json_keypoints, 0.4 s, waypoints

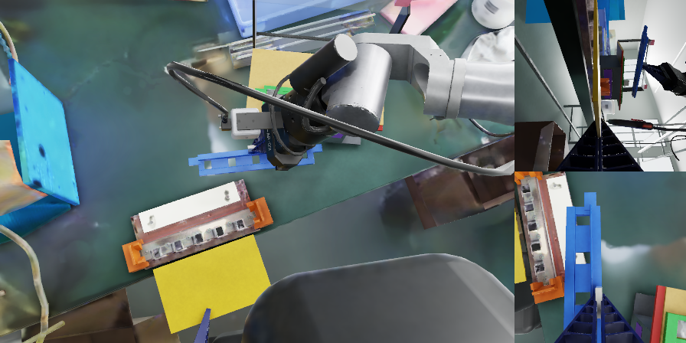R 381 3 164, 3 53 -85, 100 -4 1, 6. L 104 143 22, 94 -33 0, 0 0 100, 3. Camera 152 36 919, 24 -4 -97, -15 -99 0
{"right": {"points": [377.3, -60.5, 265.2, 368.2, 3.9, 163.5, 394.1, 2.8, 163.8]}, "left": {"points": [-9.1, 182.5, 21.9, 104.0, 142.6, 33.4, 104.1, 142.6, 10.8]}}

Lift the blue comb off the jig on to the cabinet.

{"right": {"points": [452.6, -177.4, 284.1, 475.0, -116.1, 182.9, 494.1, -121.3, 186.0]}, "left": {"points": [-9.1, 182.5, 22.2, 104.1, 142.6, 32.1, 104.1, 142.6, 12.1]}}
